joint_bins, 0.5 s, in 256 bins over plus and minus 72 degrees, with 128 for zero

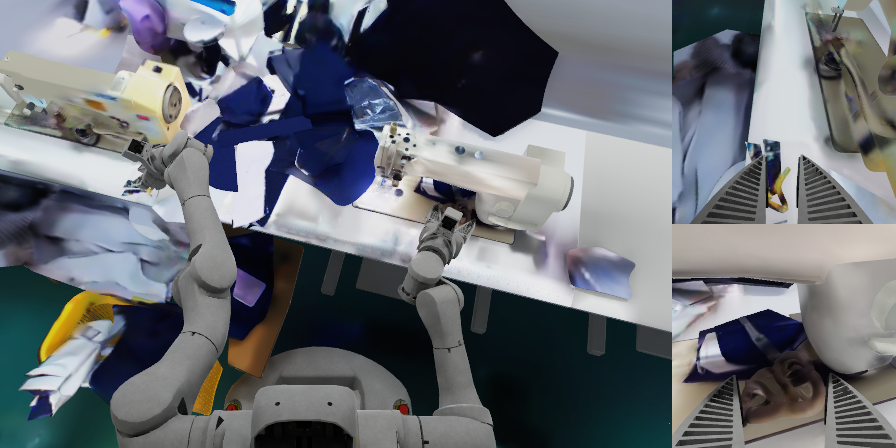R joints -56 -15 -3 -122 46 -46 -59, 586 -354 40, 73 -40 -55, -48 -88 1, 89. L joints -8 -15 -50 -47 3 23 59, 700 483 36, 25 60 -76, 96 -27 11, 32. Camera -47 -30 1289, 44 -1 -90, 0 -100 1

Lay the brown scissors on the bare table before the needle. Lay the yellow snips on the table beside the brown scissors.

127 133 130 127 122 124 132 180 128 126 129 125 128 130 129 66
